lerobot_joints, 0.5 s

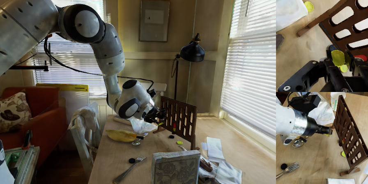R joints 9 47 9 -113 6 203 121, 716 208 113, 64 22 -74, 73 -47 49, 29. Camera 258 -513 488, 39 89 -23, 92 -39 2
{"j1.pos": 8.9, "j2.pos": 47.4, "j3.pos": 8.6, "j4.pos": -112.5, "j5.pos": 5.9, "j6.pos": 202.6, "j7.pos": 121.0, "grip.pos": 33}

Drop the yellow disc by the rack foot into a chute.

{"j1.pos": 13.8, "j2.pos": 37.5, "j3.pos": 0.5, "j4.pos": -116.9, "j5.pos": -4.6, "j6.pos": 195.6, "j7.pos": 106.7, "grip.pos": 0}
